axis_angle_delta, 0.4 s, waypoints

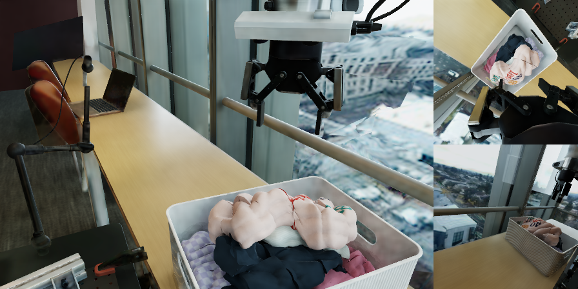R 585 -19 349, 0 1 -100, -70 72 0, 88. Camera 295 -420 527, 35 85 -39, 92 -38 0

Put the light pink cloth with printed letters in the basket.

position: 0.4 -0.1 0.1; rotation: -0.89 0.13 -0.44 1.0
